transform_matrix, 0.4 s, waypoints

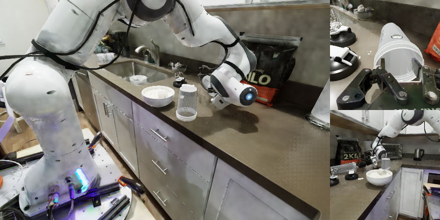R 754 -28 45, 60 75 -29, 78 -62 0, 55. Camera -10 -486 380, 56 66 -49, 76 -64 1
matrix: 0.179 0.783 0.596 0.754 0.230 -0.622 0.748 -0.028 0.957 0.004 -0.291 0.045; gripper: 0.055

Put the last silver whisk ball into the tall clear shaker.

matrix: 0.188 0.786 0.588 0.729 0.240 -0.618 0.749 -0.051 0.952 0.001 -0.305 0.056
